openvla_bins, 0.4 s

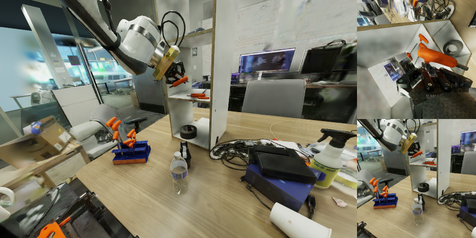R 31 -210 624, 74 34 58, -60 72 34, 8. Camera 487, -8 -91 -41

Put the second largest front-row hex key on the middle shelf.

155 135 166 158 139 163 0
